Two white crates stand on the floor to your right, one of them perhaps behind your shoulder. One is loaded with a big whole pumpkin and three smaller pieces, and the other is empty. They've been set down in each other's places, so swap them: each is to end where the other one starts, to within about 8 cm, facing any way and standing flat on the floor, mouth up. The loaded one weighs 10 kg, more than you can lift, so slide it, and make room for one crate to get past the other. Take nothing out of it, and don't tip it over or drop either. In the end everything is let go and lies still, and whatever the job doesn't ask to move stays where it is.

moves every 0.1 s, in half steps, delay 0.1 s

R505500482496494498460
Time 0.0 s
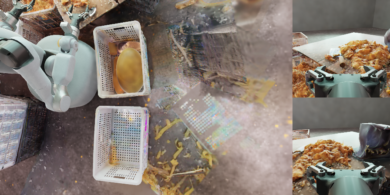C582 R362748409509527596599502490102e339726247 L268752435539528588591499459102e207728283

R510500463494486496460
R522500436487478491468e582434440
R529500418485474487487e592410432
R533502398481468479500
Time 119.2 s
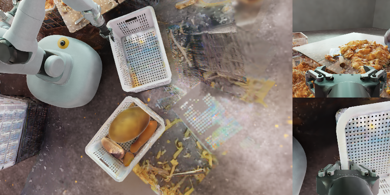C582 R395796360512595470599491510020e391635368 L268752435539528588591499459102e207728283

R404500470
R414500468498502504490
R418502469
R422502469496500506490
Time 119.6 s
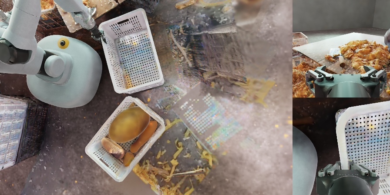C582 R382796357513595470599490510020e386635372 L268752435539528588591499459102e207728283

R430504471496500504490e506516502
R436506472e516520495
R444512474498502506490
R448518475499502508490
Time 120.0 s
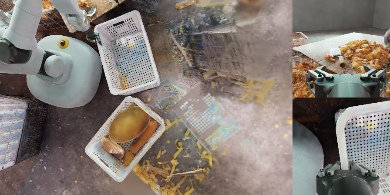C582 R375797355514594470599489511020e386638373 L268752435539528588591499459102e207728283

R461520481498502506490
R467522482498502506490e516532497
R473516486e518526495
R500500500500500500490
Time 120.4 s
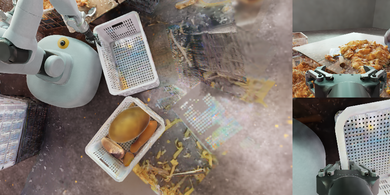C582 R374798355515595471599488512020e386639374 L268752435539528588591499459102e207728283

R500500500500500500490
R494494494
R489494489
R489494489e502496498
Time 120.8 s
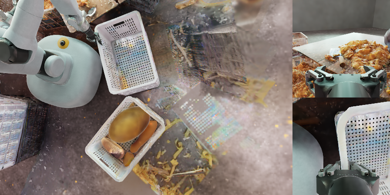C582 R376798357515595471599487511020e387639373 L268752435539528588591499459102e207728283

R487498489
R487498489
R487498489
R487498489
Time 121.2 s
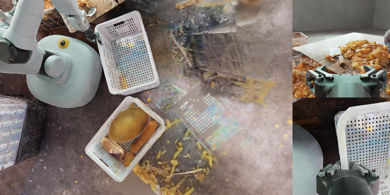C582 R376797356515595471599488511020e387639373 L268752435539528588591499459102e207728283

R489500491
R492500497
R494500498
R494500500
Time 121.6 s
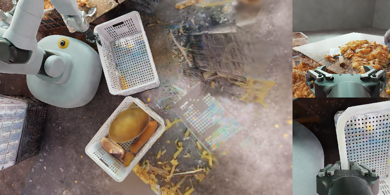C582 R375797355515594471599488512020e387639373 L268752435539528588591499459102e207728283

R494500500
hold
hold
hold
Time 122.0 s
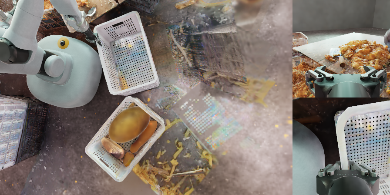C582 R375797355515594471599488511020e387639373 L268752435539528588591499459102e207728283

R496500494500502500490
R493498488
R489498483500504500490
R487496479498506500490e519504487
R491498483498506500490e523506484
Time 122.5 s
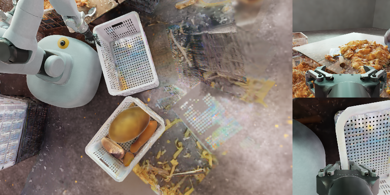C582 R373797354515595471599488510020e388639372 L268752435539528588591499459102e207728283

R491500483
R489502481498506502490
R491502481498506502490
R491504483
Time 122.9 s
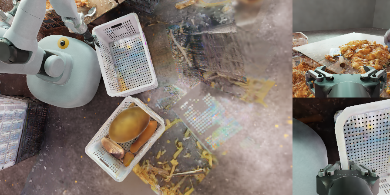C582 R372797352513595471599488507021e391640371 L268752435539528588591499459102e207728283

R489506481e517518491
R491506481e521518487
R493508480
R495508478
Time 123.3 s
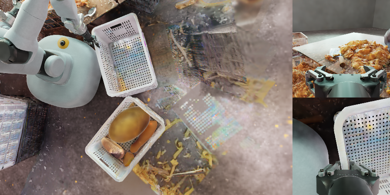C582 R370798352513595472599488507021e392642369 L268752435539528588591499459102e207728283

R499506480
R501504480
R503502480
R503502480
R503502480
R503502480
R503502480
R503502480
R501502488496502500540
R500502494496502500540
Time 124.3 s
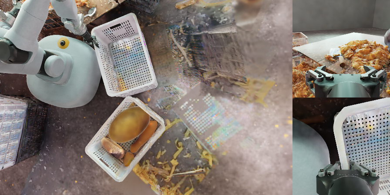C582 R369798351513595471599489506025e392642369 L268752435539528588591499459102e207728283

R500490498498500500535
R502478504500500500516
R502446504e520458469
R506422506e523436452
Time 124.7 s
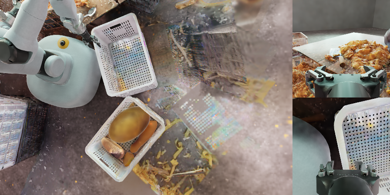C582 R370793351513594469599488506060e393637367 L268752435539528588591499459102e207728283

R501408510
R505406512
R509404509
R509404509
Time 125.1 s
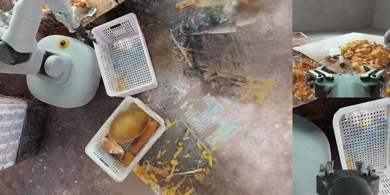C582 R370774352512594469599489506060e395624358 L268752435539528588591499459102e207728283

R507442508
R504482506e491478493
R504500498e492496505
R504502498
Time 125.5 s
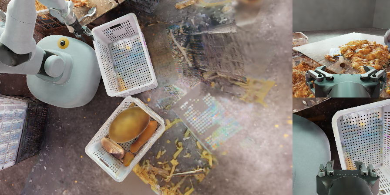C582 R370767353512595470599489506060e394615353 L268752435539528588591499459102e207728283

R504502498
hold
hold
hold
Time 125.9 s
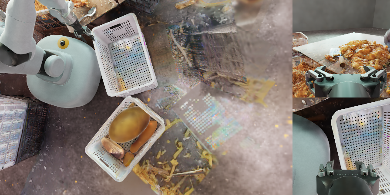C582 R370767353512595470599489506060e394615353 L268752435539528588591499459102e207728283

hold
hold
hold
hold
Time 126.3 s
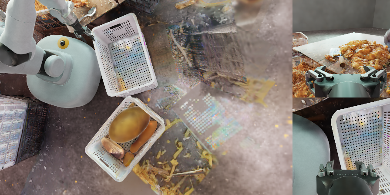C582 R370767353512595470599489506060e394615353 L268752435539528588591499459102e207728283

hold
hold
hold
hold
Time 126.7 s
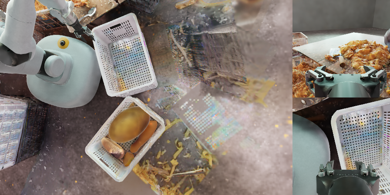C582 R370767353512595470599489506060e394615353 L268752435539528588591499459102e207728283

done
